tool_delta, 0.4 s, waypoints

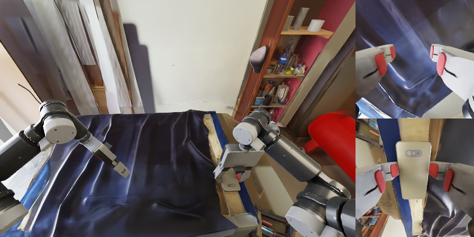R 259 735 378, -1 100 2, -100 -1 -3, 70. L -284 671 403, 14 98 17, 79 -1 -61, 106. Base. Camera 986, 0 66 75, 100 -1 0

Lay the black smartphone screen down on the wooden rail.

R498500499501499499534 L500500500500500500501 B500500500
